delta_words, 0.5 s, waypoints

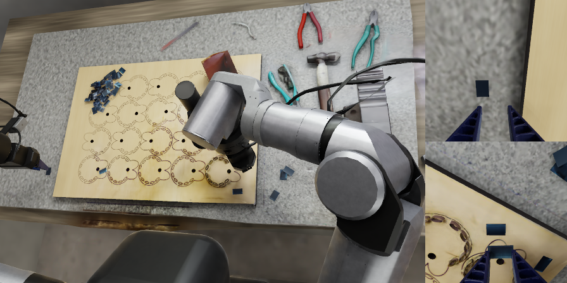R -158 806 215, 0 100 0, 47 0 -88, 23. L -749 822 233, 0 100 0, 100 0 -6, 27. Camera 870, -26 92 30, 96 27 0

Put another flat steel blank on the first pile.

R left 4 down 2 away 3 cw 2 close 23 L left 15 down 12 away 2 cw 1 open 1
